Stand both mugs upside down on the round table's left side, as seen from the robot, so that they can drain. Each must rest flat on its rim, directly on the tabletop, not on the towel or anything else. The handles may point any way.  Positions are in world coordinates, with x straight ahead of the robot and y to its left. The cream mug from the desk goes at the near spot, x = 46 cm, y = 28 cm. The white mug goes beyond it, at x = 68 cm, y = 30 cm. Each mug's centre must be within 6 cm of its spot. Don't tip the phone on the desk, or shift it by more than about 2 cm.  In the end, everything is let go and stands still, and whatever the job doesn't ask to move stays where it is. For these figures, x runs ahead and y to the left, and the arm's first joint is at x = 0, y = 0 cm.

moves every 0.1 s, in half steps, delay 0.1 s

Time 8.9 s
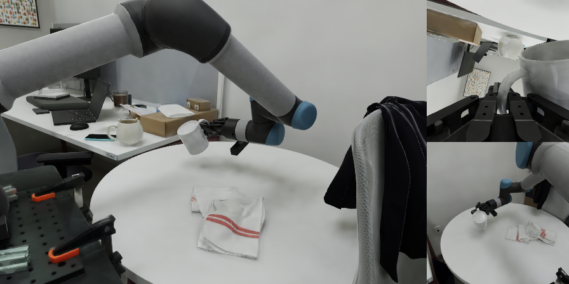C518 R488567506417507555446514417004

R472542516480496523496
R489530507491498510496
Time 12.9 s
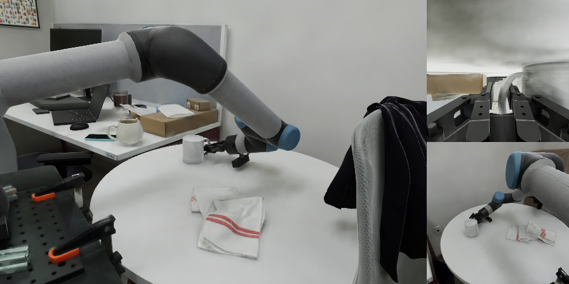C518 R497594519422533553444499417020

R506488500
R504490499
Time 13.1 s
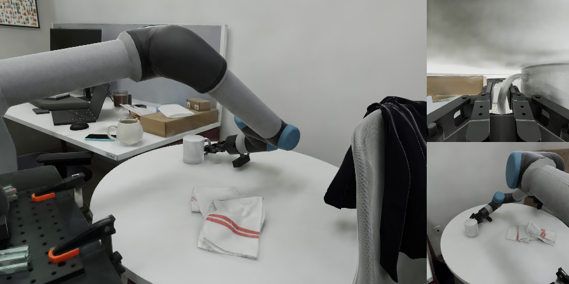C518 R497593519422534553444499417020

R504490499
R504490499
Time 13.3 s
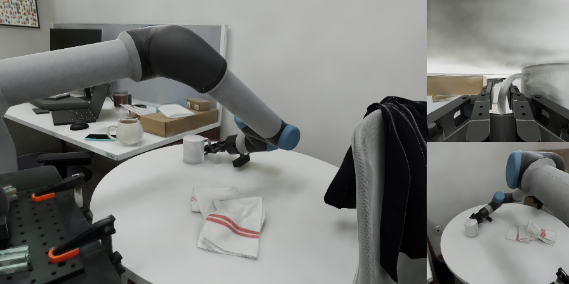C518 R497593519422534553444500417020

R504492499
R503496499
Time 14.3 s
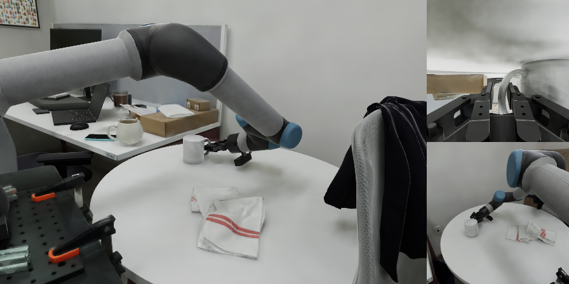C518 R499591518422534553444500417020

R550474467
R562466456499500502500
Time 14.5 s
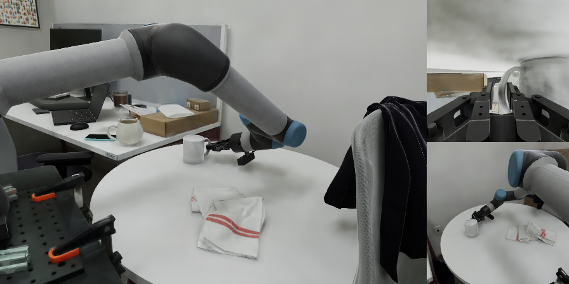C518 R503590515422534553444500417020

R548446473507484479540
R527436494516468455540
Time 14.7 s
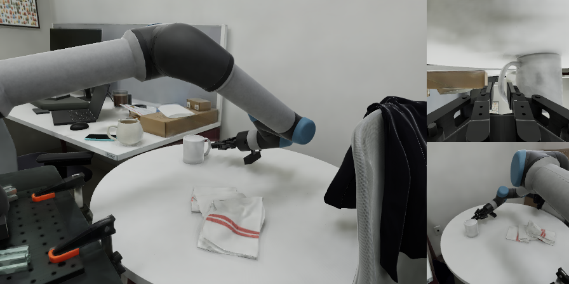C518 R509585511422535552445501417021

R486440525522448429540
R466448542522440421540
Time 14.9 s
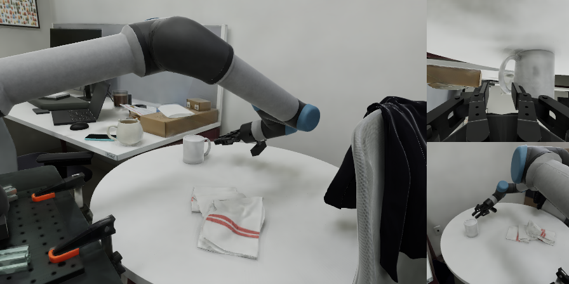C518 R509579512424548543460517410045

R439458561515434417540
R431460567511434418529
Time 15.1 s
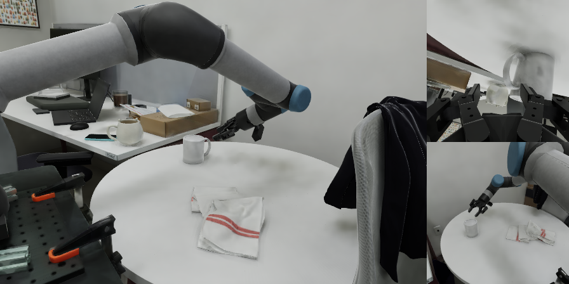C518 R504575517431565532485530406068

R413468571502440419517
R400472574498444420506
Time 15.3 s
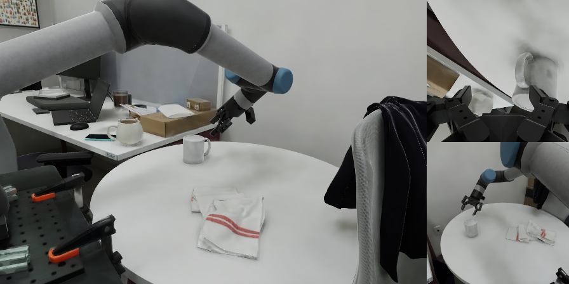C518 R497572524445581520513532406085

R383482573493454420500
R377486573491460422500
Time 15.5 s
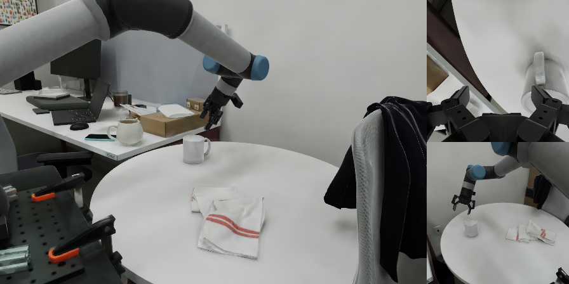C518 R488570530465593511535524409085

R369492566493470422500
R365492563496476424500
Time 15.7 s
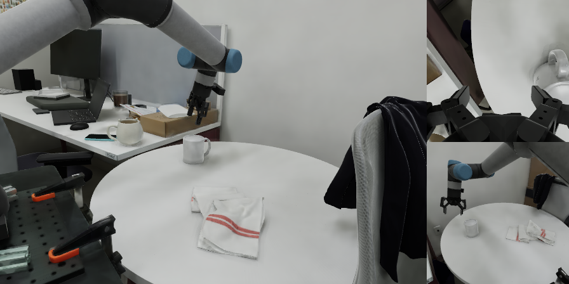C518 R476569536488599506548511413085

R359494555503484423500
R358494552508488425500
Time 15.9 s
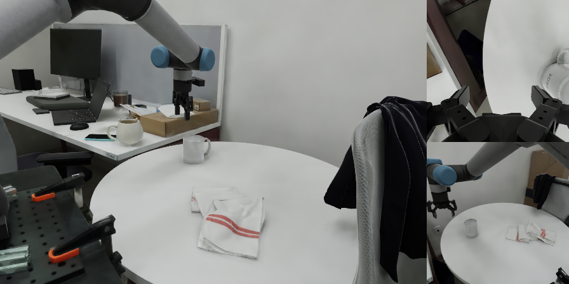C518 R464568541512599506555498416085

R354494545516492428500
R353492541522494429500
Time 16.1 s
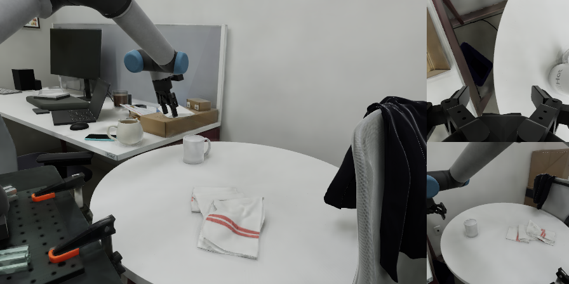C518 R452568546534593511556489418085

R351492529529494434500
R349496520533494435500
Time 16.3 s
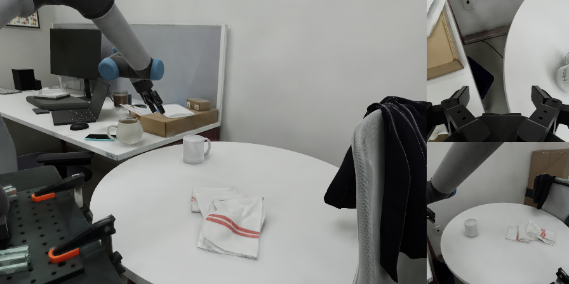C518 R439566549554582519554484417085

R346506505533492441500
R345514494532490443500
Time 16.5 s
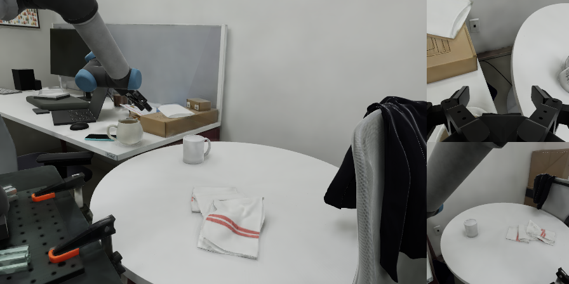C518 R425564550568567529552483417085

R348526476523484444500
R352536465515480444500
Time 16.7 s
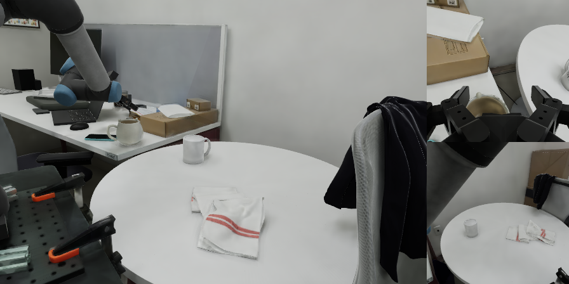C518 R412565549577551538553482417085

R357546447508484446500
R362552438510488449500
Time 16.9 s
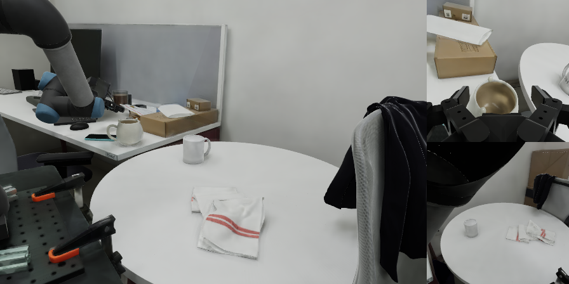C518 R399567545582536544554475419085

R377558424528502465500
R389562418546510479500
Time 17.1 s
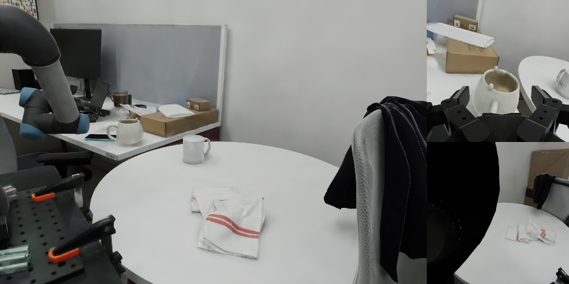C518 R387571539586521547551472419085

R427562431557516499500
R457560449553514506500
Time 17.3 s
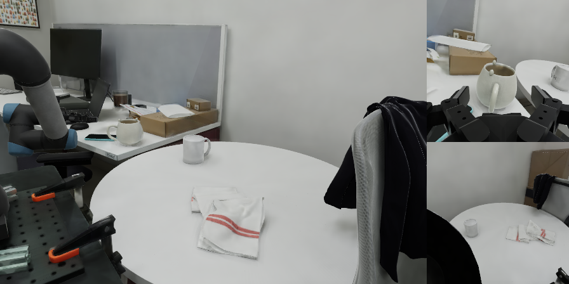C518 R379575532589510545546488412085

R496548480529508507500
R509538497510502501500
